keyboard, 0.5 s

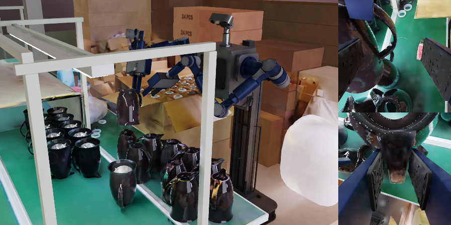R -181 531 1814, -11 92 -38, -74 18 64, 24. L -110 544 1790, -64 66 40, 66 21 72, 59. Camera 946, 0 34 94, 100 0 0

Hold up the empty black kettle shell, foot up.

R> r1 x24 L> a4 f2 w3 x31
